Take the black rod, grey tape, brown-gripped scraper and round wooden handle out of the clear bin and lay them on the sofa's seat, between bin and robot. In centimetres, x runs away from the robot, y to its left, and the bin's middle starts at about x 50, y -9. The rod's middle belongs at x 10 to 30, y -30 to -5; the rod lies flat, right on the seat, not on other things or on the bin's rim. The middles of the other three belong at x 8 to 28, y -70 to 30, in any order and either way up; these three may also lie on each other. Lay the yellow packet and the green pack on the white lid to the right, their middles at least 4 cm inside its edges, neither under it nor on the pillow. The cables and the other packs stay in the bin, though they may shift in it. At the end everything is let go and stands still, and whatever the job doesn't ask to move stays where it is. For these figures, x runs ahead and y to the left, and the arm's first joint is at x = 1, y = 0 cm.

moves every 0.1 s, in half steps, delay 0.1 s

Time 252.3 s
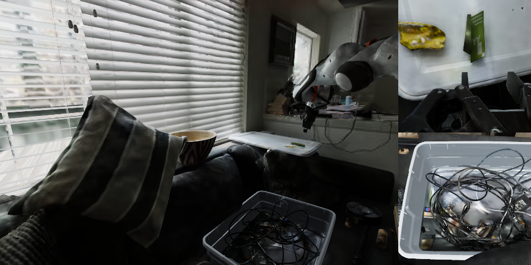C512 R667567550505594533575475561050e639483415

hold
hold
hold
hold
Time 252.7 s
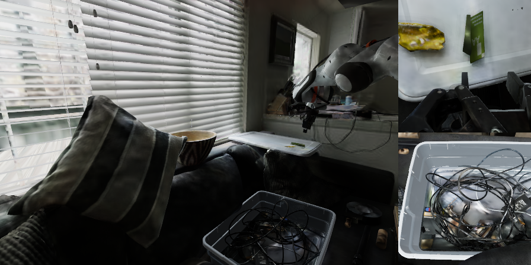C512 R667568551505594533576475560050e640484415

done
